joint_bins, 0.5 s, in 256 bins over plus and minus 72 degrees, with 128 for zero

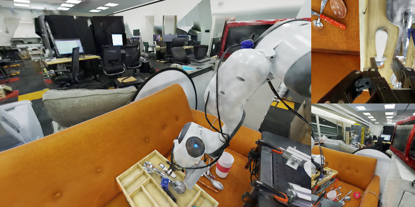R joints 36 59 -17 -108 -74 175 110, 541 194 247, 35 -20 -91, 18 97 -14, 31. Camera 335 585 903, 54 -68 -49, -79 -61 -3

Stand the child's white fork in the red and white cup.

127 128 129 128 127 128 129 90
